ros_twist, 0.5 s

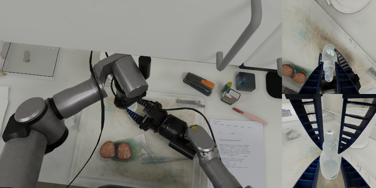R 406 45 46, 44 85 -27, 89 -46 0, 41. L 405 42 97, -1 -1 -100, 70 -71 0, 26. Camera 161 -22 986, 30 3 -95, 12 -99 0

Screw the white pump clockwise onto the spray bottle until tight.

right_twist: {linear: {x: 0.001, y: 0.001, z: 0.001}, angular: {x: 0.00, y: 0.00, z: 0.00}}
right_gripper: {position: 0.030}
left_twist: {linear: {x: 0.001, y: 0.000, z: -0.006}, angular: {x: -0.01, y: 0.01, z: -1.56}}
left_gripper: {position: 0.014}
